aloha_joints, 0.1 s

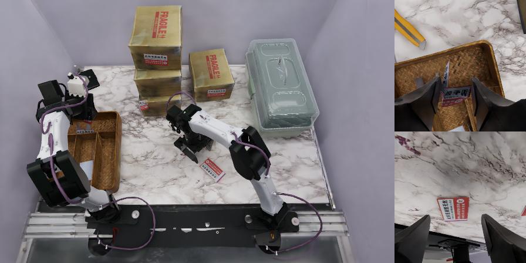R joints 50 125 104 -73 3 2, 242 -26 52, -3 -9 -100, 75 -66 4, 69. L joints 26 87 68 -31 25 24, 368 426 156, 71 -11 -70, -13 -99 2, 40. Camera -133 -19 982, 46 1 -89, 4 -100 1
[0.457, 1.513, 1.193, -0.536, 0.435, 0.417, 0.48, 0.870, 2.189, 1.807, -1.270, 0.054, 0.027, 0.84]

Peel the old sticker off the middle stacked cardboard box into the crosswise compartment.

[0.457, 1.513, 1.193, -0.536, 0.435, 0.417, 0.36, 0.875, 2.204, 1.786, -1.294, 0.039, 0.040, 0.85]
